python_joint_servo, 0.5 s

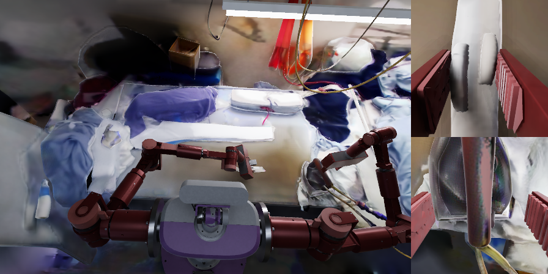R joints 154 -10 -123 -102 93 122 8, 332 -594 160, -1 0 -100, 22 -98 0, 62. L joints 18 106 5 -76 -67 58 -14, 372 -233 16, 7 -47 -88, -99 -15 0, 27. Camera -99 28 1179, 49 0 -87, 4 -100 3
right.servo_j([2.695, -0.176, -2.151, -1.784, 1.618, 2.137, 0.148])
right.gripper.move(0.062)
left.servo_j([0.312, 1.850, 0.091, -1.328, -1.164, 1.014, -0.250])
left.gripper.move(0.027)

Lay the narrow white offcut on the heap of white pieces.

left.servo_j([0.195, 1.800, -0.030, -1.470, -1.235, 1.146, -0.300])
left.gripper.move(0.000)
